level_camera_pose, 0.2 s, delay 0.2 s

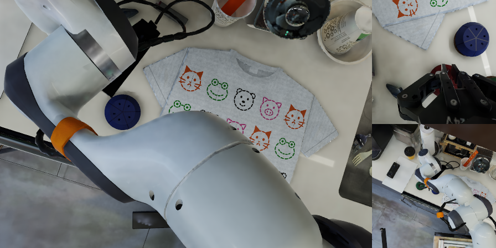R -33 786 120, 24 95 -19, -60 0 -80, 17. Camera 1010, 15 99 1, 99 -15 0
R492697280524595481440500420017

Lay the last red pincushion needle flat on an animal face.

R491696281524595481440500420017
